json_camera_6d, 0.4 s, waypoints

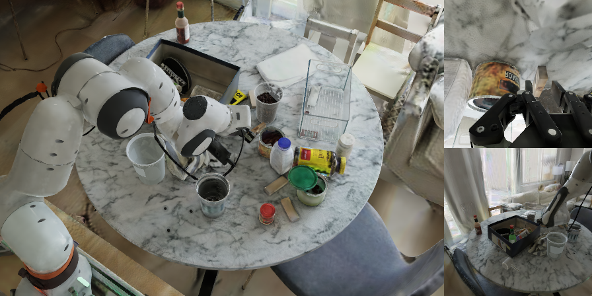R 85 -51 1528, 46 16 88, -65 -61 45, 32. Camera 1266, 0 -58 -82
{"arm": {"position": [0.085, -0.051, 1.528], "rotation": [-0.609, 0.774, 0.174, -0.649, -0.612, 0.451], "gripper": 0.032}}

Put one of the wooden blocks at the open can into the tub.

{"arm": {"position": [0.088, -0.046, 1.557], "rotation": [-0.616, 0.764, 0.193, -0.656, -0.633, 0.412], "gripper": 0.032}}
